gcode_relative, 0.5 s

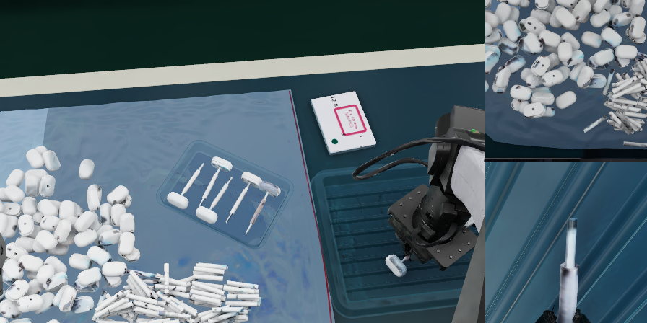R 351 -280 17, -1 5 -100, -86 -51 -2, 9. L 274 229 312, 45 0 -90, 0 -100 1, 94. Camera 55 -13 805, 51 -5 -86, -9 -100 0

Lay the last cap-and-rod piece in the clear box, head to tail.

T1 G91 G1 X0.0 Y0.5 Z2.6 A0.1 B-0.2 C-0.1 S0.0
